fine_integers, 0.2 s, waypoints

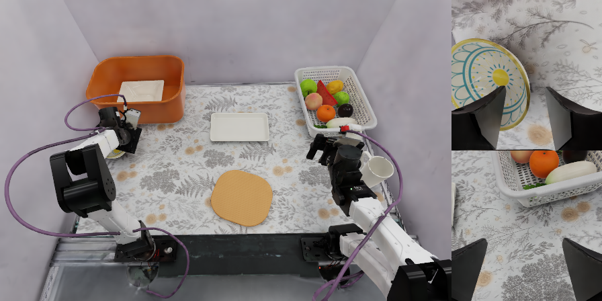R 310 -309 143, 94 -16 -30, -19 -98 -9, 91. L 385 438 52, 55 18 -82, -16 -94 -31, 50. Camera -128 24 852, 52 2 -86, 0 -100 -2
31004,-30856,14331,24740,-3135,18377,9110,38475,43820,5199,-27496,3514,-7961,4983

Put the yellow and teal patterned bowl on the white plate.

31009,-30856,14341,24737,-3136,18381,9110,38402,43718,5117,-27608,3598,-7973,1010
